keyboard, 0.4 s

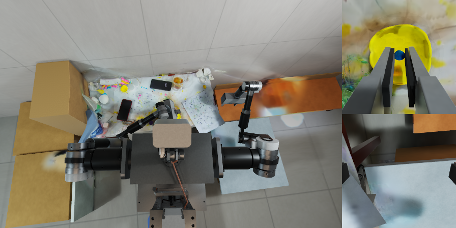R 416 1152 432, 1 100 -1, 100 -1 3, 82. L 45 1182 360, 35 93 7, 18 1 -98, 8. Camera 1227, 0 95 30, 100 0 0

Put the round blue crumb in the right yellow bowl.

L> f7 w1 x3
